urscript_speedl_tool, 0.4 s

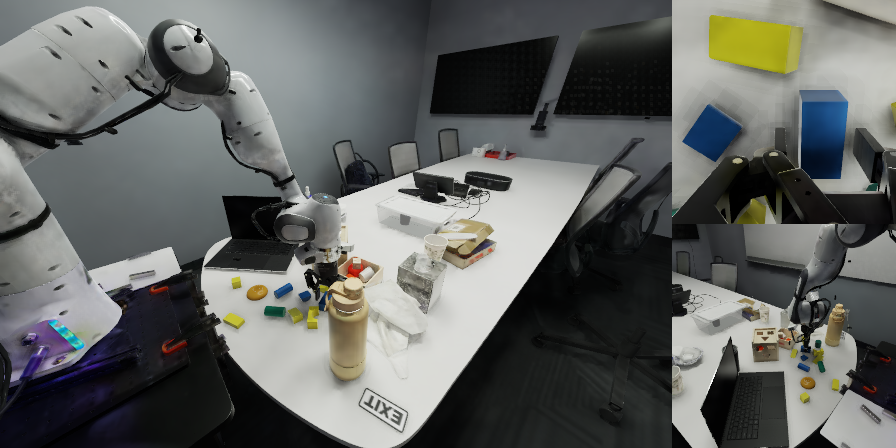R -41 557 580, -3 100 -2, 93 2 -37, 54. Camera 584, -1 44 90, 100 1 0

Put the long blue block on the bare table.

speedl(in_tool([-0.003, -0.002, 0.004, 0.00, 0.00, 0.00]), a=5)
rq_move(99)
